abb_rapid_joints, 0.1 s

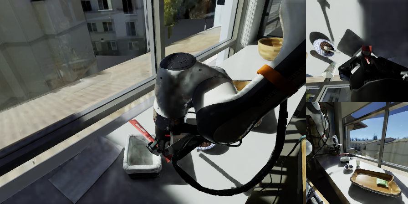R joints 40 14 -15 -125 -9 147 53, 542 238 176, 17 -7 -98, 35 94 -1, 18. Camera 333 566 645, 48 -67 -56, -83 -55 -7
MoveAbsJ [40.0,14.4,-14.6,-125.0,-9.2,146.5,53.3], vmax, fine, tool0;
g_MoveTo 18.5;

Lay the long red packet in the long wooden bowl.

MoveAbsJ [39.9,14.7,-14.5,-124.6,-8.9,146.5,52.6], vmax, fine, tool0;
g_MoveTo 0.0;
